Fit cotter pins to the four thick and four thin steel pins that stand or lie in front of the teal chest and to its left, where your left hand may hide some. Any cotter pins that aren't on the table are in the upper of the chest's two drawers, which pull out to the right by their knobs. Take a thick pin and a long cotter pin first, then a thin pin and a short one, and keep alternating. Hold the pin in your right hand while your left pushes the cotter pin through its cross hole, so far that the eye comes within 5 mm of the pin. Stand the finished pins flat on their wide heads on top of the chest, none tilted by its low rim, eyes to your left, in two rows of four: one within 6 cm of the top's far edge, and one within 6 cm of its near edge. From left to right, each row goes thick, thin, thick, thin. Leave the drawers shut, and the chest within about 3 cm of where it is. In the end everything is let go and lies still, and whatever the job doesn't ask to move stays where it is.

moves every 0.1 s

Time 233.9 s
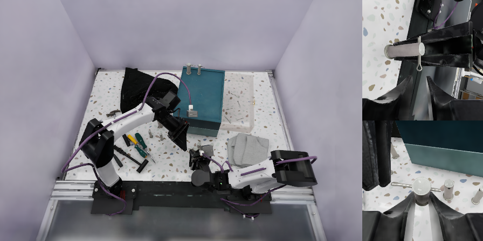C560 R514715338474513596596516524020 L506704335571555456521423439019

hold
hold
hold
L500502500499499500481
L500502501500499500481
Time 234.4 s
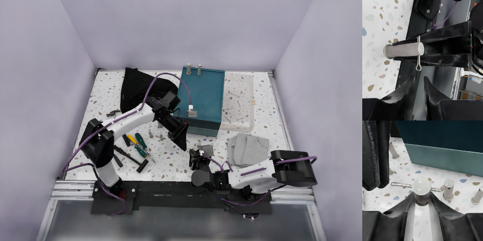C560 R514715338474513596596516524020 L505704334571554455521423440006

L500502501500500500489
L502500502
L507499502
L511500501
L514501501
L517502501
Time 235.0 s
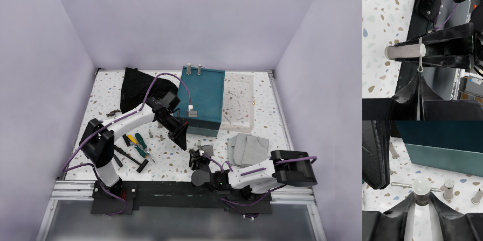C560 R514715338474513596596516524020 L506704335572554456521423440000

L518503501
L519503502
L520502503
L520501505
L517500504
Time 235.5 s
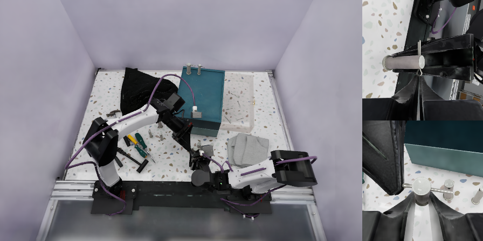C560 R514715338474513596596516524020 L511705334572553455520422441000

L512500504
L509500504
L508500504
L504500504
L501499504
L498499504
L495498504
L492497503
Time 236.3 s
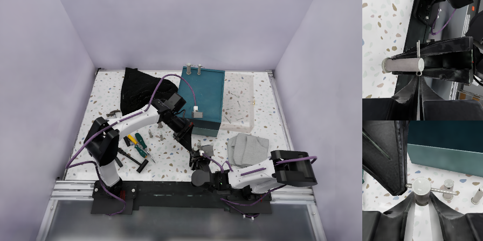C560 R514715338474513596596515524020 L511705334572553455521422441000

L490497502
L490497502
L492496502
L494496500
L495495499
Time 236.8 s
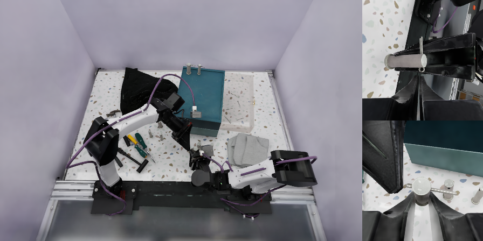C560 R514715338474513596596516524020 L510706335571553455521422441000

L495495500
L496495500
L496496500
L498497500
hold
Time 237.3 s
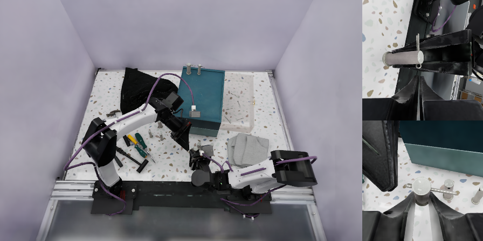C560 R514715338474513596596516524020 L509704334572553455520423440000

hold
L500502501
L500502501
hold
hold
R511494507502499501490 L492498505507500501514
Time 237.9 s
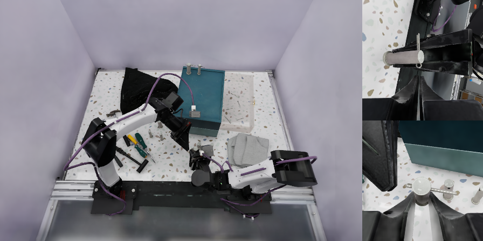C560 R514715338474513596596515524020 L508704335571554456521423439000

R523488514504499503490 L484495509515501502513
R530478520506497503490 L477492511518502502512
R529469523507496503490 L474489512520503501500
R523463521507492501490 L474491512519504501500
R512475513506492498490 L482495509513504501500
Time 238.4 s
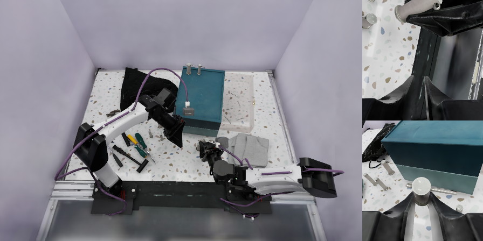C560 R526704346473504596594523525020 L500701338570563466520437425013

R511480511505490493490 L482496509513504501500
R509486512505489489490 L481495510513504501500
R514482516505488488490 L476494511515504500500
R509480512505489493490 L481493509513504500500
R503477512503487493490 L481494509513504499500
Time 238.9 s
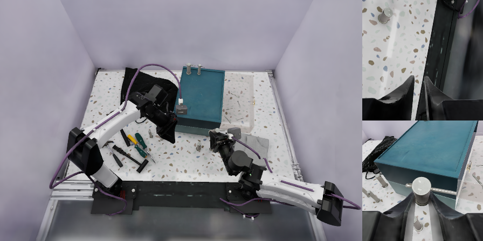C560 R535695352469498595594517530020 L493699342569567474517450415013

R498474516502485493490 L480497509513505500500
R502468522502484494490 L476497512515504500500
R500471516502486497490 L481498509512503500500
R492474517500484499490 L482499507512504500500
R486477522498483499490 L483503505512505501500
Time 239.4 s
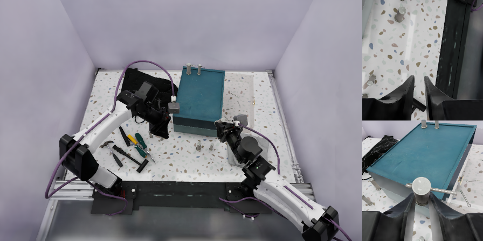C560 R541689361463502593592512537020 L486696347570569484513465407013

R490473532496485500490 L480505507513505501500
R492475527498489501490 L484506504509504502500
R487477526497488504490 L486506504510504501500
R484479528496489505490 L487507504511504501500
R485479540492491505490 L485507505512504501500
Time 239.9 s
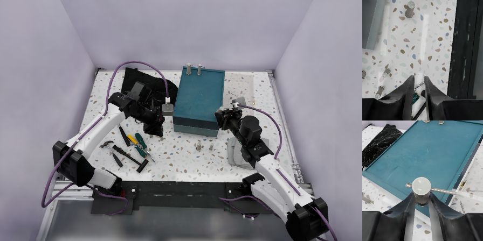C560 R541688374457515589590515541020 L480695349570571492509480402013

R490479534495495505490 L489505506511503500500
R490485533494496505490 L492504507512503499500
R489485534495497505490 L493506507512504499500
R489487545493498505490 L491506508514504499500
R492489537495499504490 L494505508511503499500
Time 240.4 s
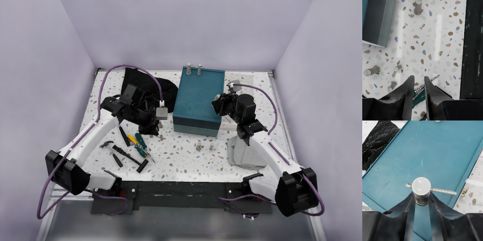C560 R539690389456528585589522539020 L476695350571570500505495400013

R493490536496500504490 L497505507508502499500
R493489537497502503490 L501506505503501500500
R493487548497503502490 L501508504
R495488540499503502490 L501508503
R497490540500505501490 L501508503
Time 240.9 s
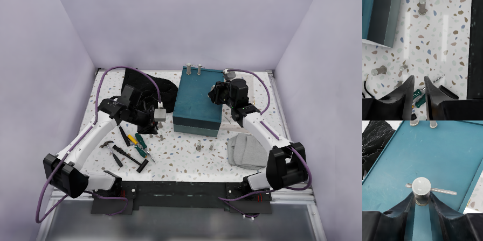C560 R536692402458536583590525535020 L475695351572570503503500400013

R499490541501507499490 L501507502
R498488551502509498490 L501505502
R498488542503508499490 L501504502
R498490541505509497490 L501503501
R498490542506511496490
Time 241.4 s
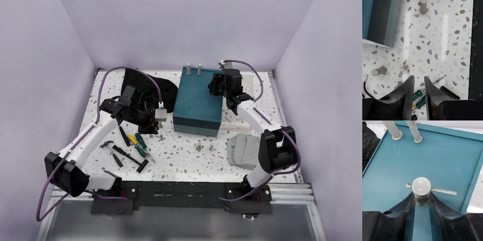C560 R537694416468540586594521525020 L476696352571570502503500400013

R497488552508512494490
R496487542507510495490
R499490539507509494490
R501490535507509494490
R501488538508508494490
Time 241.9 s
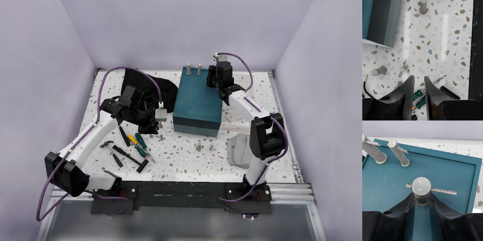C560 R536695429481540590598512515020 L476696352571570502503500400013

R500490535508507495490
R500491527507506496490
R500490522507504497490
R500488519507503498490
R499487519508502499490
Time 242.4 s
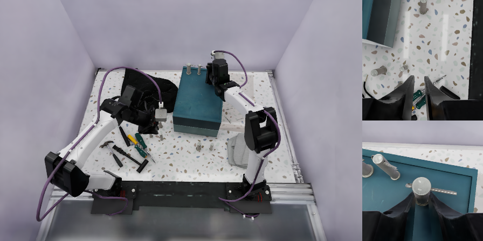C560 R538698436489541591599506510020 L476696352571570502503500400013

R499487519508502499490
R499487519508502499490
R499486520509502499490
R499487520508501500490
R499487517508501500490
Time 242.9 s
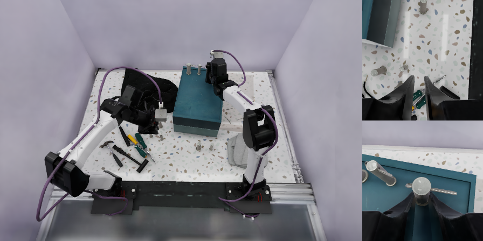C560 R538699438491540591600503508020 L476696352571570502503500400013

R498487514507501501490
R497488512506500501490
R498488511506500501490
R498488511506500501490
R497487511506500501490
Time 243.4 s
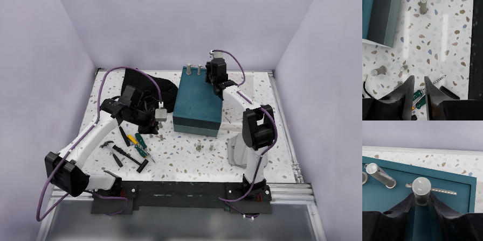C560 R538699439491539592600503508020 L476696352571570502504500400013

R497488510506500501490
R498488508505500501490
R499489505504500501490
R500491502503500501490
R500495501
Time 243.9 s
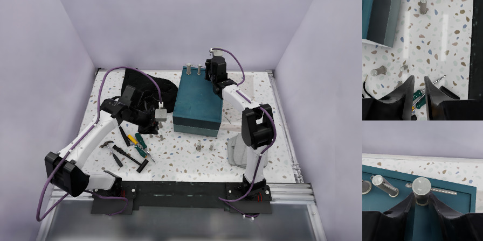C560 R537696442491534594600503509020 L476696352571570502504500400013

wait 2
R500501498
R500501498
R500501498
hold
R501501498
R500501498
hold
R500501498
R501501499
hold
R500501499
R500501499
R499504498499500499490
R498507498499500498490
R498510498499500497490
R500513498499501496490
R499515498499501497490
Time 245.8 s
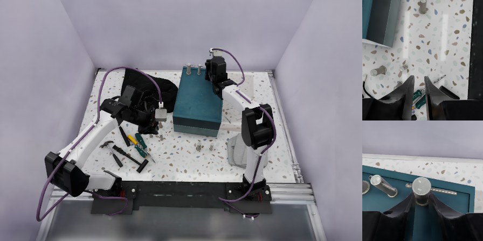C560 R538697442492534594600502508020 L476696352571570502504500400013

R499514499
R498510500
R499507502
R499506502
R499507502
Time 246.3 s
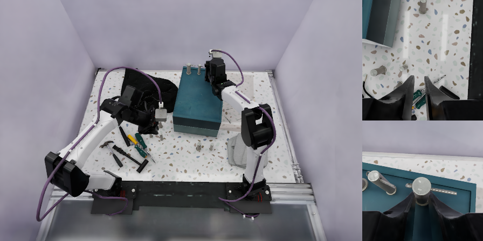C560 R537698441493535594600501507020 L476696352571570502504500400013

R499507501500499499515
R499507501500499499515
R499507501499500499514
R499511499
R500514497496500498500
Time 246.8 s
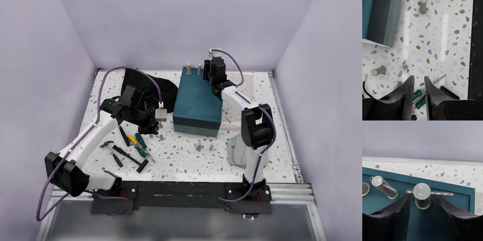C560 R537696442493531595600501508033 L476696352571570502504500400013

R500514497496500499500
R500514498496500499500
R501511498496500499500
R500508498497500499500
R501503496
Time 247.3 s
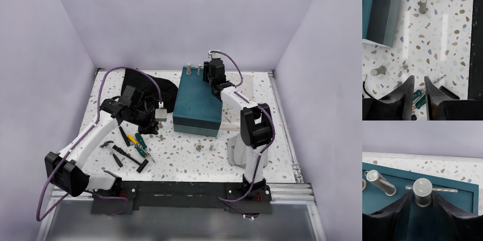C560 R537700442493534594600500508033 L476696352571570502504500400013

R501499494
R501497492
R501494490
R505488483500502502500
R509486474498505503500
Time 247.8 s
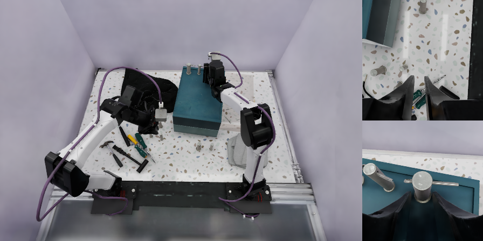C560 R538701440494535594600499507033 L476696352571570502504500400013

R514482467496509504500
R518478464494512506500
R523473462492517507500
R527468459492520509500
R522471468494517508500
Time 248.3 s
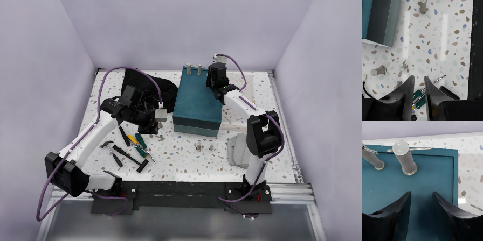C560 R543698427505545589600503492033 L476696352571570502504500400013

R522471468494518508479
R523472467493520509479
R526471465492523511485
R529467463493524512500
R529471464494525513500
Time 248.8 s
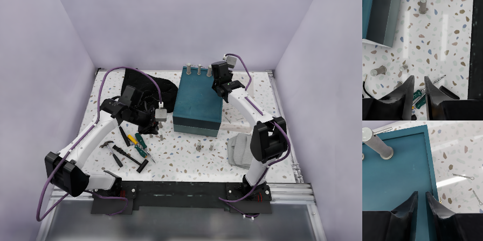C560 R550695416520557580595509470013 L476696352571570502504500400013

R530479464493526513500
R528490467492526513500
R530497470492527513500
R531501475491527512500
R532504478491527511500
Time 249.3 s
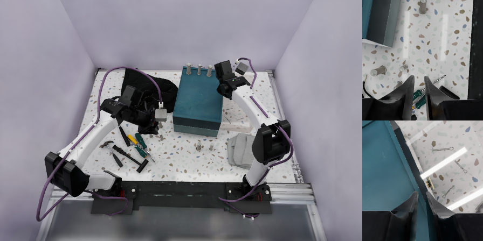C560 R557696406531570565582515445013 L476696352571570502504500400013

R529506483490526511500
R527515486487525510500
R525521487484524510500
R522522488483522511500
R520521487483522512500
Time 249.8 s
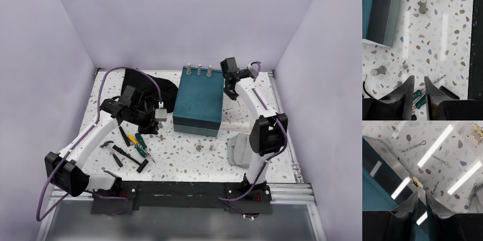C560 R565704403538582543562512422013 L476696352571570502504500400013

R518520487484521513500
R514520486485521512500
R511519485487519511500
R507515486489517510500
R504507488492512507500
